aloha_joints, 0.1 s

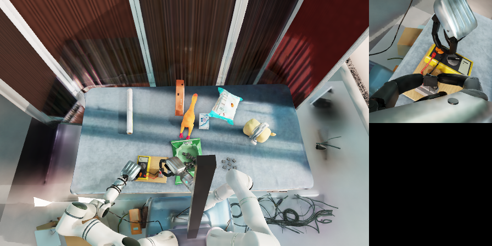R joints 79 -113 7 -87 -33 74 -8, 368 140 133, -11 78 -61, 92 32 24, 18, tips 5 97 110, -8 117 140, -16 79 91, -33 80 78, -49 78 65. L joints -31 -78 5 -78 89 53 7, 376 281 39, -2 -28 -96, 92 -39 9, 0, tips -13 100 107, 5 104 142, 11 79 90, 26 80 78, 42 87 67. Camera 51 23 1303, 45 -2 -89, -5 -100 -1
[-0.549, -1.366, 0.095, -1.361, 1.556, 0.927, 0.118, 0.00, -0.013, 0.100, 0.107, 0.005, 0.104, 0.142, 0.011, 0.079, 0.090, 0.026, 0.080, 0.078, 0.042, 0.087, 0.067, 1.384, -1.969, 0.115, -1.526, -0.569, 1.284, -0.144, 0.17, 0.005, 0.097, 0.110, -0.008, 0.117, 0.140, -0.016, 0.079, 0.091, -0.033, 0.080, 0.078, -0.049, 0.078, 0.065]

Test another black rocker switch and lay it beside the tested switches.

[-0.549, -1.366, 0.095, -1.361, 1.556, 0.927, 0.118, 0.00, -0.013, 0.100, 0.107, 0.005, 0.103, 0.142, 0.011, 0.079, 0.090, 0.026, 0.080, 0.078, 0.042, 0.087, 0.067, 1.278, -1.816, -0.035, -1.664, -0.656, 1.296, -0.117, 0.00, 0.005, 0.097, 0.110, -0.008, 0.117, 0.140, -0.016, 0.079, 0.091, -0.033, 0.080, 0.078, -0.049, 0.078, 0.065]
